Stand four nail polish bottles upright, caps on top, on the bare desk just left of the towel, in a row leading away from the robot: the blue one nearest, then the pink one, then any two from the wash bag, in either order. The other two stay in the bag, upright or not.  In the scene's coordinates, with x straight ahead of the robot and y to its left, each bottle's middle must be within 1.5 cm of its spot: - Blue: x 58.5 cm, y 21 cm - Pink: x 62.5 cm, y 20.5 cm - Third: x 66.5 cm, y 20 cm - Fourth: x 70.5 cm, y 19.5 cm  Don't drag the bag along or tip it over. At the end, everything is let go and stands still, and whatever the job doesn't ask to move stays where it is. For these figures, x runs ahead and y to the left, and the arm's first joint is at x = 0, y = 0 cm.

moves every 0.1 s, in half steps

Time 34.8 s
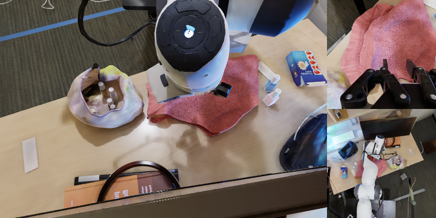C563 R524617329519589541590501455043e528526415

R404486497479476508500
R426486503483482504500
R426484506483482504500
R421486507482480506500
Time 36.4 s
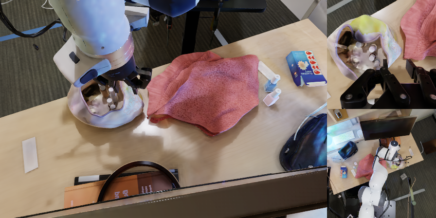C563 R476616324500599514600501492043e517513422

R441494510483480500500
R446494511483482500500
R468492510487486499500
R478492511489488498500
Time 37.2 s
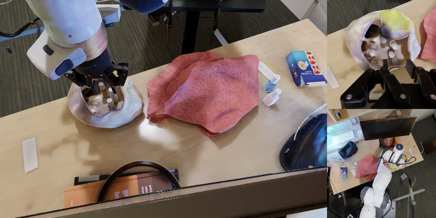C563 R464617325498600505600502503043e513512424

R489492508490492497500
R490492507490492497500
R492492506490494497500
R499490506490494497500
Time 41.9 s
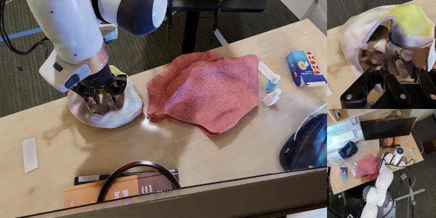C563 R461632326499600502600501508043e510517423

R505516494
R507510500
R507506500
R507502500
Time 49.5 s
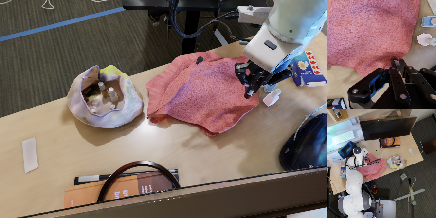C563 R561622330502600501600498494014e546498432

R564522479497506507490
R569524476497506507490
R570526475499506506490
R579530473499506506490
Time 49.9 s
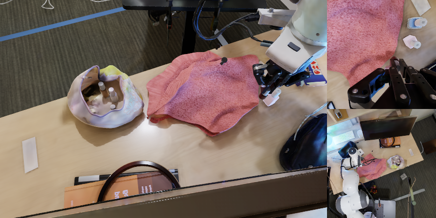C563 R572625330502600501600498492014e550500431

R563528475499506506490
R559544476499506506490
R551558476499506506490
R543564474497506507490
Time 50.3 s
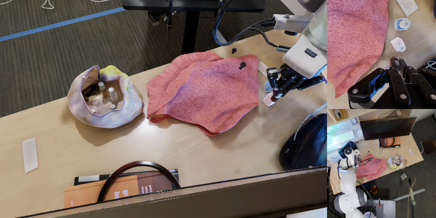C563 R582629331502600502600498491014e554503429

R530570474497506507490
R519568472497504507490
R509560471496504505490
R505550472496504505490
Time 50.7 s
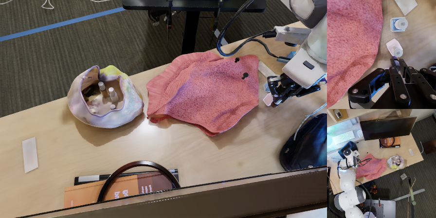C563 R585638331501600502599499490014e557509427

R503542473496504505490
R503534476498502504490
R503530476
R503530476
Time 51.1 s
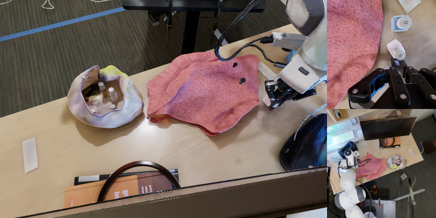C563 R585642330501600502599499489014e557511425

R503528476
R500522483
R499518488
R499514488
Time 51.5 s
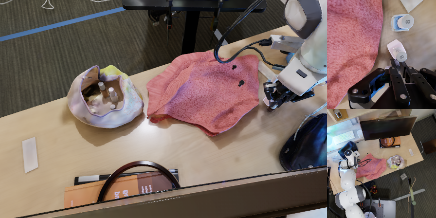C563 R585643330501600502599499489014e557512425

R499510488
R499510488
R499510488
R499510488
R499510488
R500510490
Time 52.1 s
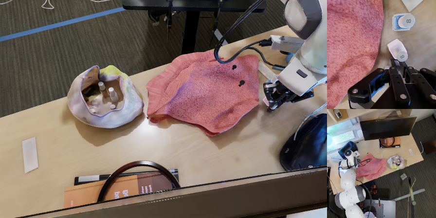C563 R585644330500600501599500489014e558513424

R500508490
R500506490
R501502492
R500502493
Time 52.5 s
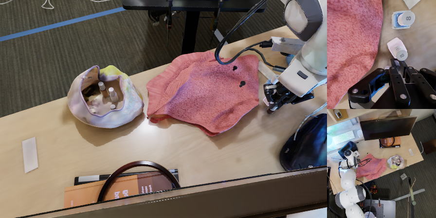C563 R585644329500600500599500489014e557513424

R500502497
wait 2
R500502503
R500502503
R500502503
R500502503
R500502503
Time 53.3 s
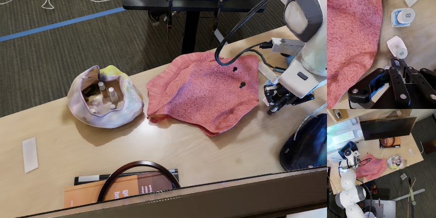C563 R585644328500600500599500489014e557514424

R500502503501500502519
R500502503501500502519
R500502503501500502519
R501498502500500500511
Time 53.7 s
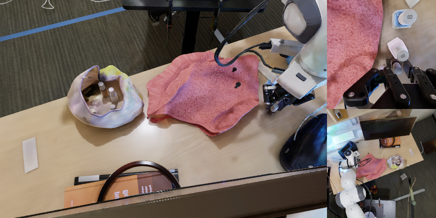C563 R585646329499600501599501489033e557514423

R500472500
R498450501
R485422506500496500500
R469398512501492502500
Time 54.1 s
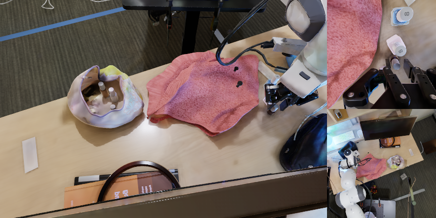C563 R585642327499600500599501489033e557513424

R440400513501488502500
R417412515502486499500
R403432519502484499500
R396450520502484499500
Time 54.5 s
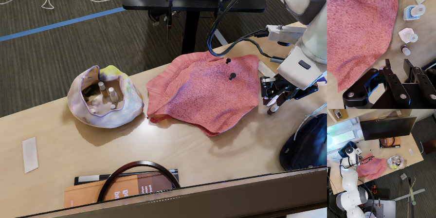C563 R575631325499600499600501493033e552507426

R397460521502482499500
R402464521502482499500
R433470523502486499500
R435468522502486499500
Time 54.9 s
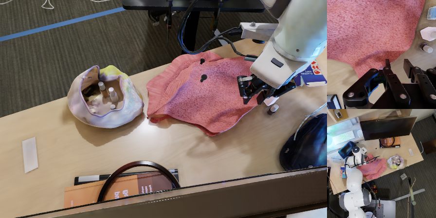C563 R560628324499600500600501499033e546504427

R433466520502484499500
R419464518502482499500
R437468518502486499500
R431468517502486499500
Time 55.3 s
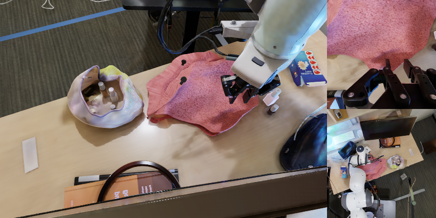C563 R550626323499600500600501504033e542502428

R428468516502484499500
R418464516502482499500
R438468517500486497500
R434468515500486497500
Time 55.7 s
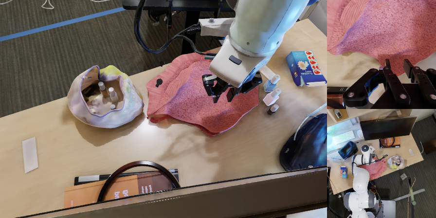C563 R538623323498600500600502509033e537501428

R432466514500484497500
R422466511500482497500
R442470512500486497500
R437470508500486497500
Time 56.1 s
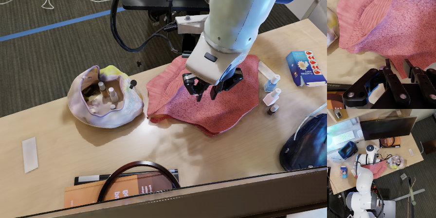C563 R527621323498600500599502514033e533500429

R433470506500484497500
R422468504500482497500
R442472504500486497500
R436474503500486497500
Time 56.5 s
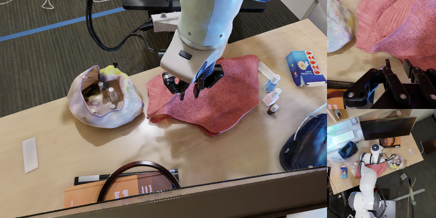C563 R516619322498600500598502520033e529500429

R435478502500484497500
R424478500500482497500
R441482500500486497500
R434486497499486498500
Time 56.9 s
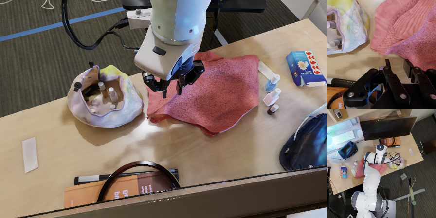C563 R505616323498600501597501525033e525501429

R432492494499484498500
R421494492500482497500
R439496494500486497500
R433496491500486497500
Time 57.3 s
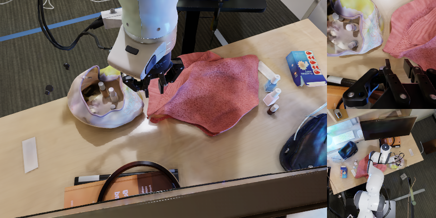C563 R493616323498600501596501529033e521502429

R430498491499484498500
R420498491499482498500
R440498491498486497500
R437500491498486497500
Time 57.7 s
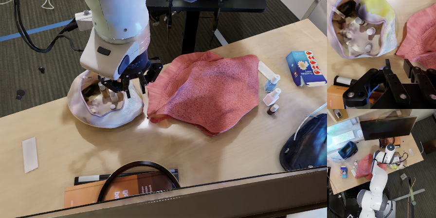C563 R482616322498600501594501534033e516505428

R441500490499486498500
R443500492500484497500
R447500491500486497500
R464498491499488498500
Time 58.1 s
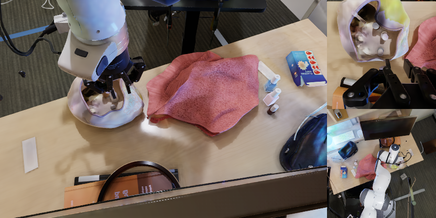C563 R473616322499600501592501538033e513508427

R471498491498490497500
R479498491498490497500
R480498492499490498500
R480498492499490498500
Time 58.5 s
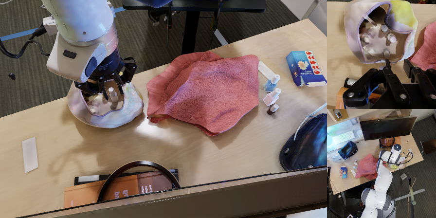C563 R469617322499600501592501540033e510510427

R481498494499492498500
R481498494499492498500
R482498496499492498500
R484498494499492498500
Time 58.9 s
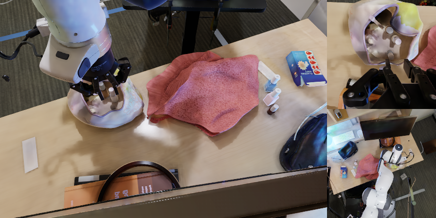C563 R466617322499600501591501541033e509511426

R491496494499492498500
R495496493499492498500
R501496494499492498500
R502494496499494498500
